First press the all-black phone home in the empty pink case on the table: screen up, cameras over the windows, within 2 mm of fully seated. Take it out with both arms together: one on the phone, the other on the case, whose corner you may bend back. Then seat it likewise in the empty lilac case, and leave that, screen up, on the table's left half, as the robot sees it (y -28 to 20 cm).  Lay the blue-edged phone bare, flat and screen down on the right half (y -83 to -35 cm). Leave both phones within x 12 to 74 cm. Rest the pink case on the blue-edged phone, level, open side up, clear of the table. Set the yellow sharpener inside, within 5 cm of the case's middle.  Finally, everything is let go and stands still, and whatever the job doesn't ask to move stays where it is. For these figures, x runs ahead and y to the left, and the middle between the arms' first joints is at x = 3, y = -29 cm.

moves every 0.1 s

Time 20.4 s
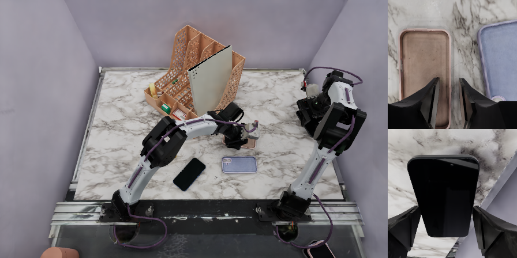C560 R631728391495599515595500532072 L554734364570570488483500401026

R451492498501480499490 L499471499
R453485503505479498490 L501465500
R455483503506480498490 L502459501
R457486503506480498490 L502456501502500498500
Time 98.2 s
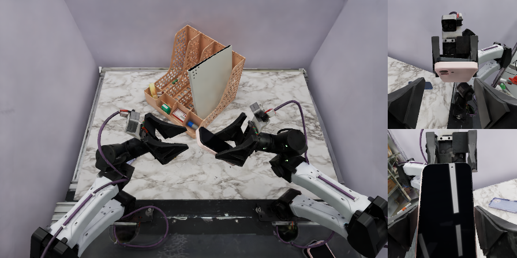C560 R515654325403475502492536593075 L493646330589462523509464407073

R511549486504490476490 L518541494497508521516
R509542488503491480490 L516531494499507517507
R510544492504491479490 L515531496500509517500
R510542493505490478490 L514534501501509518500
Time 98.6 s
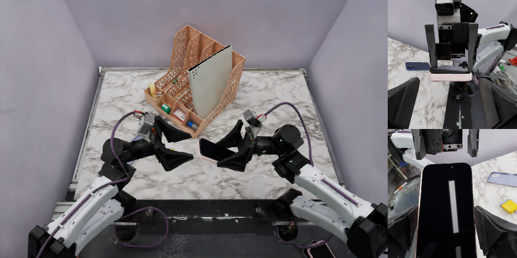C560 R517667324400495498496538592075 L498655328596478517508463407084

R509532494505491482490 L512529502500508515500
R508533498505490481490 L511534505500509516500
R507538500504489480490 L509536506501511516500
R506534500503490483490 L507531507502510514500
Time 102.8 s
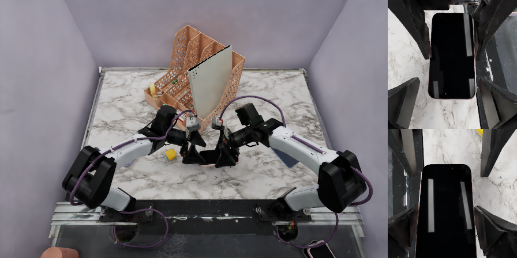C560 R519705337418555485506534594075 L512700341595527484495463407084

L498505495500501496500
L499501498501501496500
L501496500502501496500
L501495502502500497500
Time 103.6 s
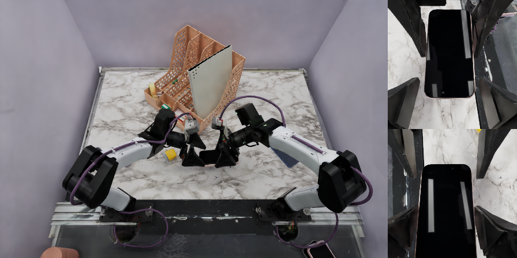C560 R519705337418555485506534594075 L512702340596524483493463407084

L500498501
hold
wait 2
L500502499
L500505499
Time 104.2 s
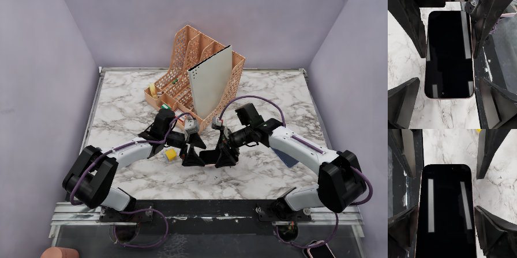C560 R519705337418555485506534594075 L512701340596523483493463407084

L500505499
L500504500
L500502501
L500502501
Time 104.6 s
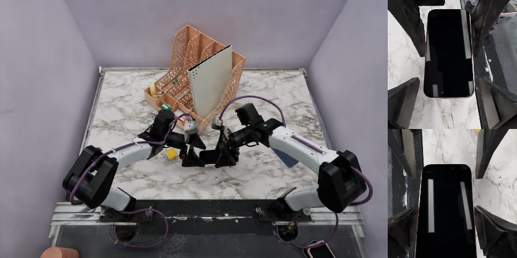C560 R519705337418555486506534594075 L512702340596523483493464407084

L500502500
L500502500
L500502500
L500502501
L500502501
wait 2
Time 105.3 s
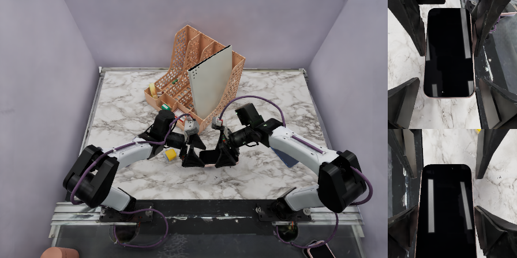C560 R519705337418555486506534594075 L512702340596523483493463407084

hold
hold
L500500500500500501473
L500500500500500501473
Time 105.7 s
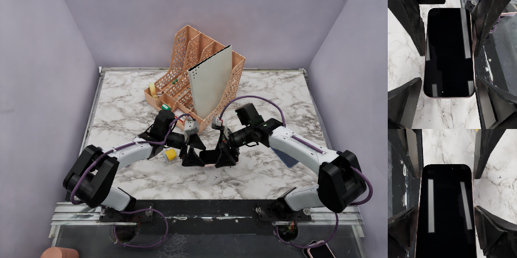C560 R519705337418555485506534594075 L512703340596523483493463407075

L500500500500500500480
L500500500499500500486
L500500500499500500486
L500500500499500500486
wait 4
L500495501500502504490
L500491503500503508490
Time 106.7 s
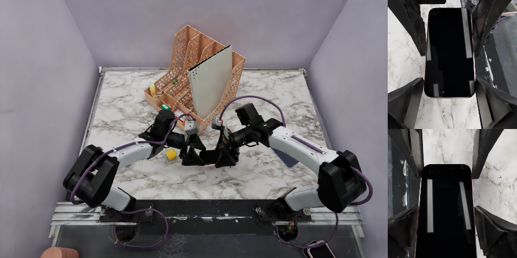C560 R519705337418555485506534594075 L512702340595525483493463407072

L496488505500503510490
L491486506501503509490
L484488506503502506490
L478491504503501503490
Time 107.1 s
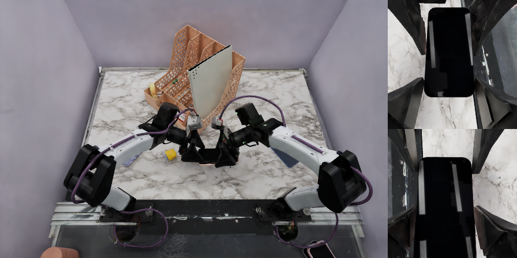C560 R519705338418555486506534594075 L510700341592532479494460409071

R505501499 L468494504503501501490
R509500498 L461494504504501500490
R521499497 L455494504507498499490
R531497496 L453496502509496500490
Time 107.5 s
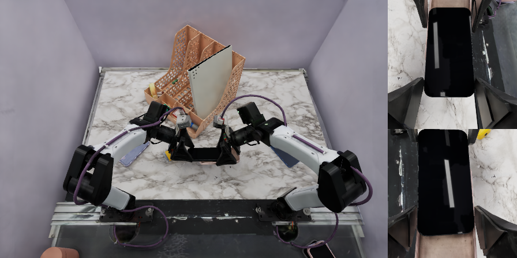C560 R522705340418556488508532594075 L499701343592534482497458409071

R541499496500504500490 L453500498511491500490
R545500496503507501490 L455504493512488501490
R537501495505506502490 L465506489511489501490
R537509494504508502490 L468506491510489502490
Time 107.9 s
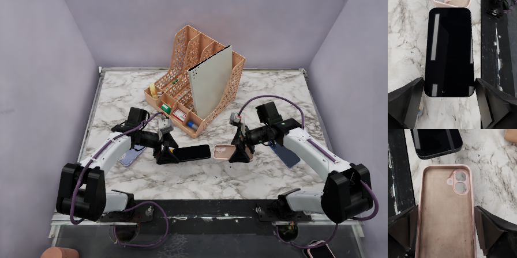C560 R535704343418557500519527594075 L486704343593537497511465407071

R536514496504509501490 L469506496510488502490
R538517498504510501490 L467509498510487502490
R540515501506512502490 L465511496509486503490
R540514503507511502490 L465511496510486504490
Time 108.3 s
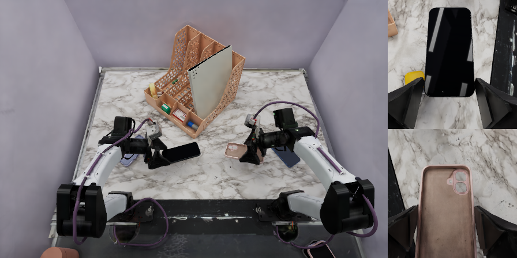C560 R548708345420557516534522591075 L475707343591539515527472408071

R538515501507511502490 L466510496509487504490
R538514502507511502490 L465512495509487505490
R537515501507511502490 L465512494508487505490
R535514502508510502490 L466513492507488505490
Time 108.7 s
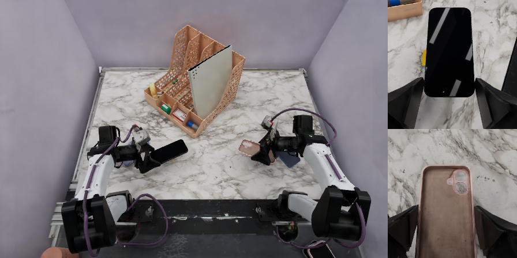C560 R562712349425557534551515585075 L463711343584542534545480413071

R535515502508510502490 L465514491507488505490
R534514502509510502490 L466514491507488505490
R533513504509510502490 L467514490506489505490
R533513505510510503490 L468514489506489506490
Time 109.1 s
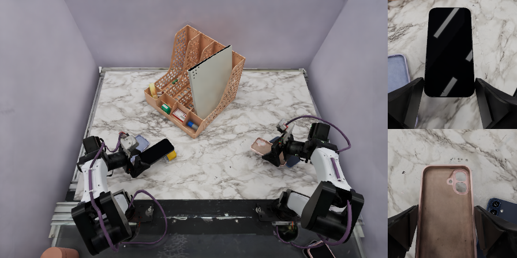C560 R576716352433555550564509576075 L450715343574544550561487421071

R533514507510510503490 L467514490506489506490
R533515507509510503490 L468515489505489506490
R533514508510511503490 L470515490505489505490
R532513509511511502490 L472513491505490506490
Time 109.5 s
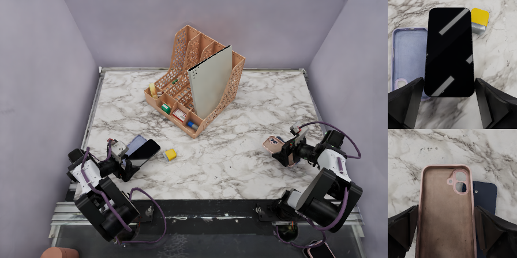C560 R590720355443551564576503565075 L438720342562547563574493433071

R530512508511511502490 L475512492505491505490
R519509506509506502490 L484507494505495504490
R514509506508504502490 L492509495504498502490
R509510505507503503490 L499510497503500501490
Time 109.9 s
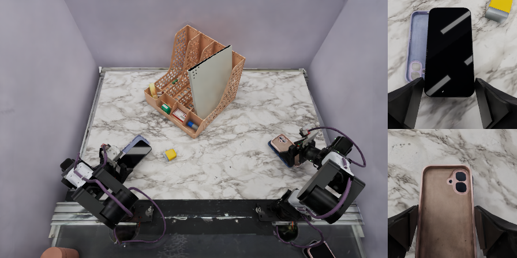C560 R599723357450547573582498557075 L431724340555547569579498439071

R508512503506504503490 L501511497
R507512501505504504490 L501509498
R502507500504502504490 L499505500503500501490
R497507499503500505490 L500502500503500501490
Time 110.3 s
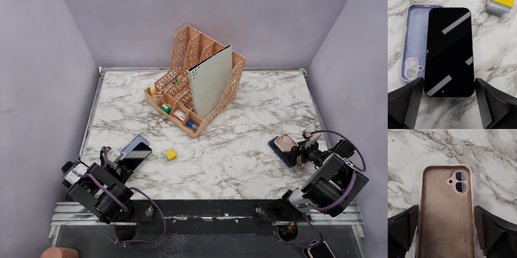C560 R604725359455545577585494553075 L430727340555547569579498439071

R493509497502499505490
R490512496501499505490 L503499499
R490513495500499505490 L504498499
R490512496501499505490 L504498499
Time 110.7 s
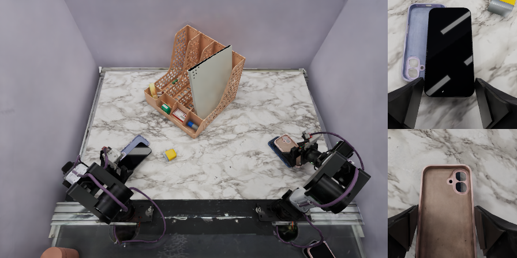C560 R604728359455544578585494553075 L430727340554547569579499439071

R491510496500499505490 L504498499
R490508495500499505490 L502497500
R490506495500499506490 L502497500
R489504495500499506490 L502497501
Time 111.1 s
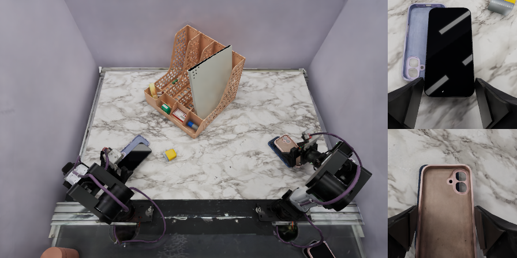C560 R605729360455544578585493553075 L430727340554547570579501439071

R489505494500499506490 L502497500
R488504494500499506490 L503498500
R488504493499499506490 L503498500
R490503494499499506490 L502498501
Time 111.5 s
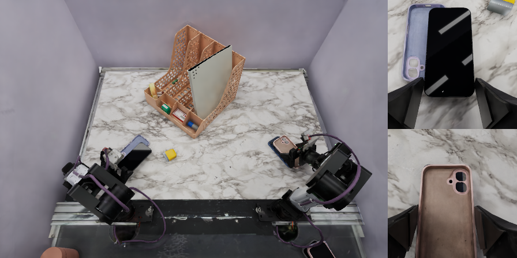C560 R603730359454543578584495553075 L430727340554547570579501438071

R494501497500499504490 L502498501
R496501498 L501499501
R497501498
R498500498
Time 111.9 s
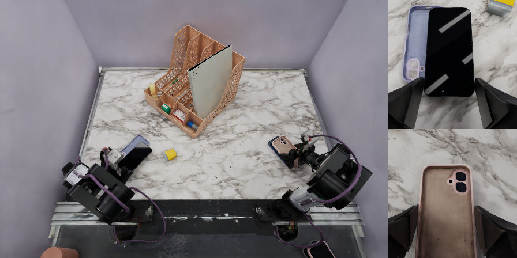C560 R602730358452541578584497554075 L430727340554546570579501439071

hold
hold
hold
hold
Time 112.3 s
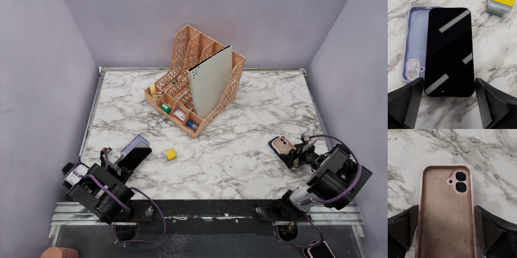C560 R602730358452541577584498554075 L431727340554546570579501439071

hold
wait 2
R501503501500500498490 L496500508
R501507501499500498490 L493500515
R501509501 L488500523
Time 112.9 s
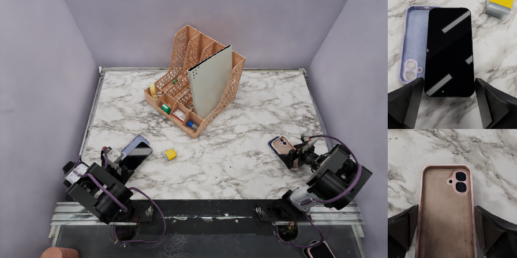C560 R601731358452541577584498554075 L431727341556546569579497438071

R502510501 L484499527503499502490
R503511501 L481497528504498503490
R503509501 L481495524505498504490
R502507501 L481494523505499505490
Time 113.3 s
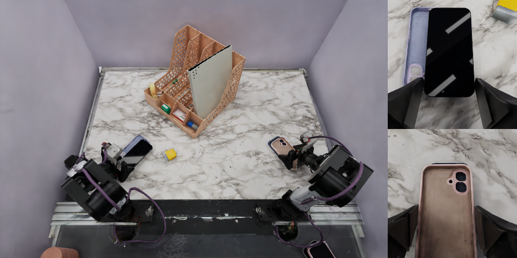C560 R601732358451541577584499554075 L430729345556546569579494439071

R502505501 L482494522505499505490
R502505501 L483494521505499505490
R502505501 L483494521506499505490
R502505501 L484493518506500505490
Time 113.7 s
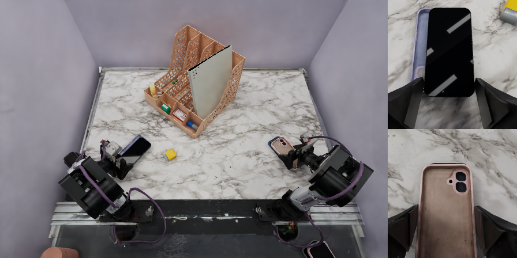C560 R602732358452541577584498554075 L428730348556546569580494440071

R502505500499501499514 L485496516505500505490
R501504500498500499511 L487498515505500505490
R501503500498500499510 L488499513505500506490
R501502500 L489497512505500506490
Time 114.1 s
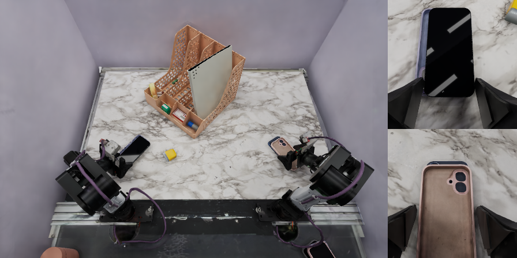C560 R602733358452542577584498554085 L427730349555545570580495440071

L490497510505500505490
L492497509504501505490
L493497508504501504490
L493496508504501504490
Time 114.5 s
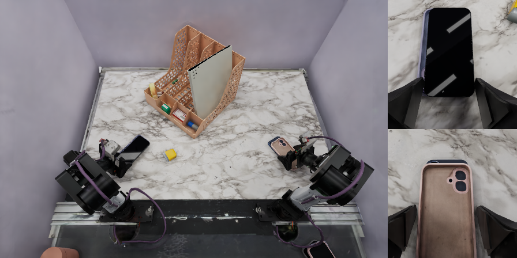C560 R602734358452543577584498554085 L427731350555545570580495440071

R501498501 L493496508504501505490
R501498502 L493496508504501504490
R501498502 L494496507503500504490
R501499501 L494496505502500503490
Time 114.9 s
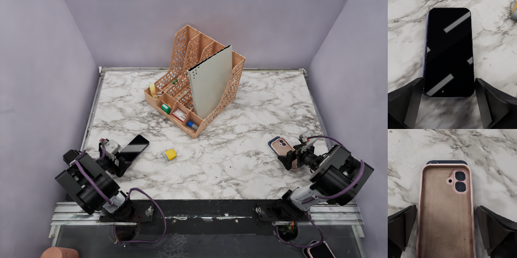C560 R602733358452543577584498554085 L426730351555545571580499440071

R501499501 L496497503
L497497502
hold
hold
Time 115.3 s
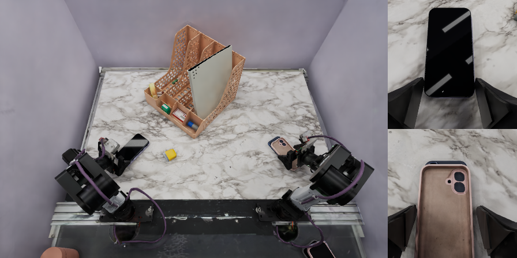C560 R602733358452543577584498554085 L425730352554545571580500439071

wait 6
L501503499
L502505498499501500490
L502504498
L502504498
L502504498
L501504498
L501504498
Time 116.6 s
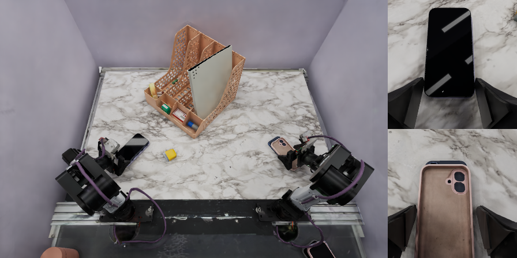C560 R602733358452543577584498554085 L425729352554545571580501439071

L501504498
L501504499
L501503499
L501502499
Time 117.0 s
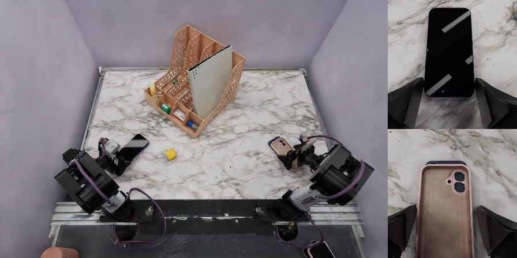C560 R602733358452543577584498554085 L425730352555545571579500439071

hold
hold
L500501499499500500514
L500501499499500500511
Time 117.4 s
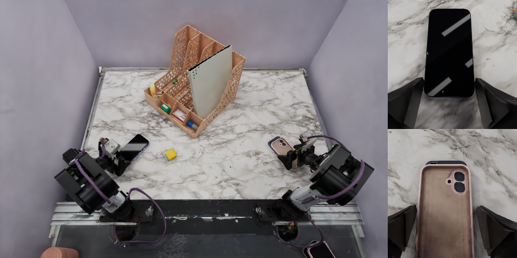C560 R602733358452543577584498554085 L425730352555545571579500439077

L500501499499500500509
hold
hold
hold
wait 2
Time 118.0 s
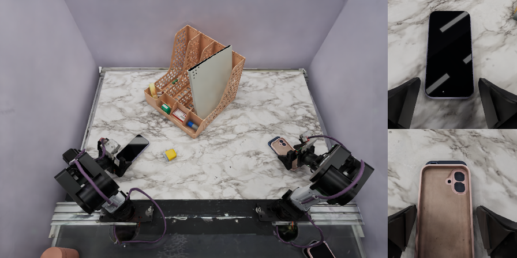C560 R602733358452543577584498554085 L425730352555545571579500439082

hold
hold
R500494500 L499496500
R500488500 L499490500
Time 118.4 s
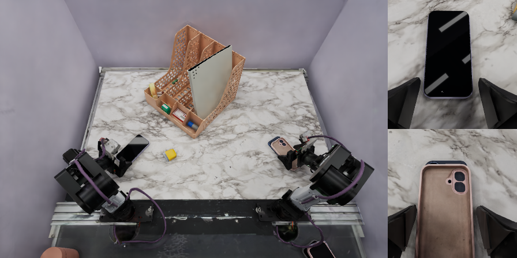C560 R602733358452543576584499554085 L426730351555545570579499439082

R500482500 L499484500
R500477500 L499480500
R500475500 L500479500
R498477499 L501480499
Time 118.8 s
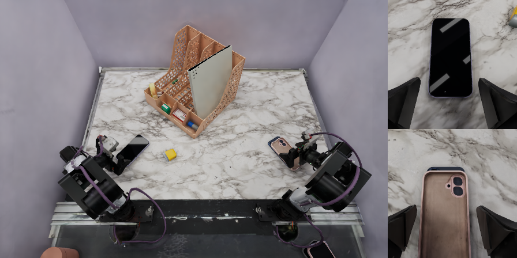C560 R602728358452543577584497554085 L425725352555545571579500439082

R493480498500499500500 L502484499496501501500
R487483498500497500500 L503487500493501501500
R473488497499493500500 L504493502488502503500
R460493498499488501500 L504499502483502504500
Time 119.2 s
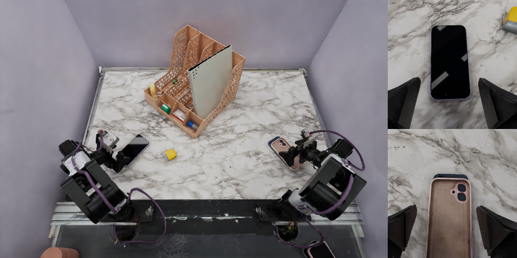C560 R598723359449542575582496558085 L427720353557549566576499435082

R456496497498487501500 L503503501481501505500
R454501495497487500500 L500505501480499506500
R453504493496488500500 L499508499479498506500
R452505493496488499500 L499509499478498506500
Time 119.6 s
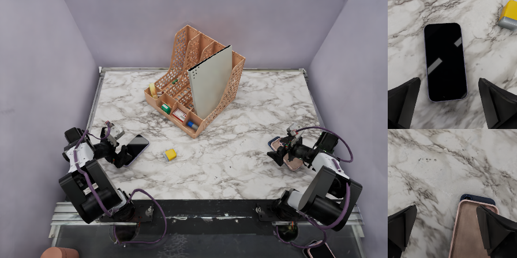C560 R583721358436542564570497572085 L429720355557561555573493432082

R466504495497493499500 L497508499482497505500
R469503497498494499483 L497507499483497506460
R468503499498493498483 L497507499483497507460
R460503499498490498486 L498506501483498509461
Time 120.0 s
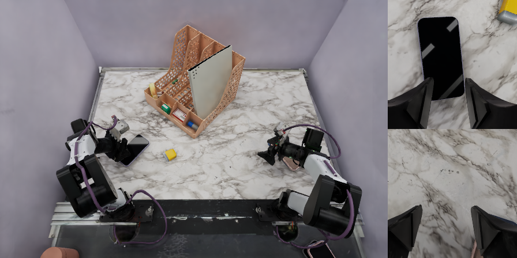C560 R570721357428544554560499580069 L430722356555571544572487432042

R468502499499493498500 L497505501486497508488
R470502500500494498500 L496506500486496509492
R469502501500494498500 L496506500486495511500
R460502501500491498500 L497505503485496513500
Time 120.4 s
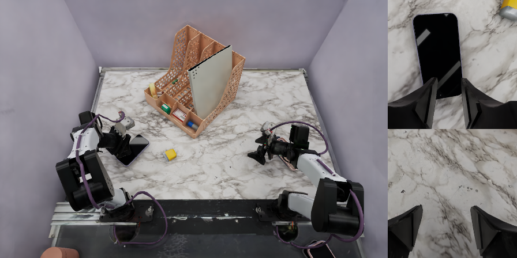C560 R558721356422545544549500587068 L432723357550580534572484432033

R469502502500493498500 L496504503488496512500
R470502504500494498500 L494504502488495512500
R469498508502494498500 L493505501488494513500
R460495509503491498500 L495505503487495514500
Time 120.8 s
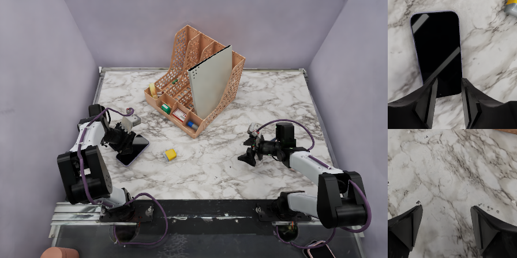C560 R547723353418547532537503593068 L433724358542587525573484433033

R467493511504493499500 L495504503489496512500
R467492512505494499500 L494504503491495514500
R465492512505494499500 L493504503493494517500
R457492510505491499500 L495503504494494519500
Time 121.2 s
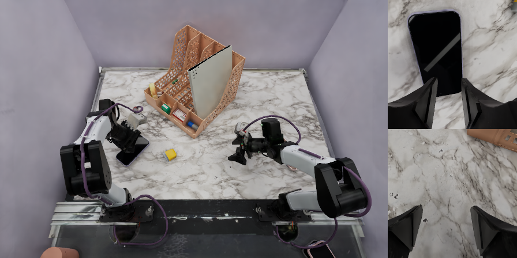C560 R535723353415548521526503597068 L435726359532593517574486434033

R465493510505493500500 L494502505495494516500
R466493511505494500500 L492502507496493517500
R464493510505493500500 L491502507496493518500
R454492509505490500500 L493502508496493520500
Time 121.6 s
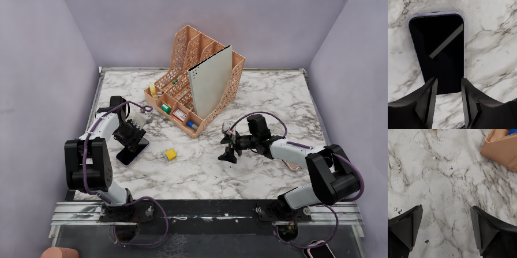C560 R524723353413548511514502599068 L436727361519597512575493435033

R463492508505492500500 L493501507498494517500
R464493508504492500500 L491502506499493515500
R463494507504492500500 L489502505500493514500
R455495506504489500500 L491503506500494514500
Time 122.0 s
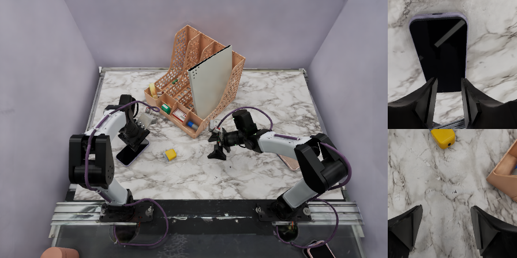C560 R512721354412548502503501600068 L436728361508599509577500436033

R464497503503491500500 L492502507500495511500
R464497502503491499500 L492502507501495509500
R463496501503490499500 L491502507502495506500
R455495501504487500500 L492503506503496505500
